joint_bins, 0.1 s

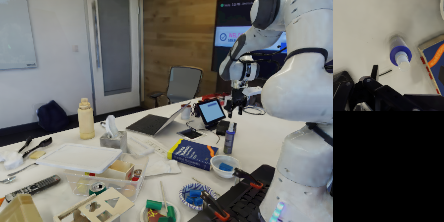R joints -46 38 0 -99 -1 137 -40, 488 458 237, 0 -3 -100, -99 11 -1, 88. Camera -559 -98 652, 64 69 -33, 74 -67 3

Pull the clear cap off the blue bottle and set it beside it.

128 127 128 127 128 129 128 255
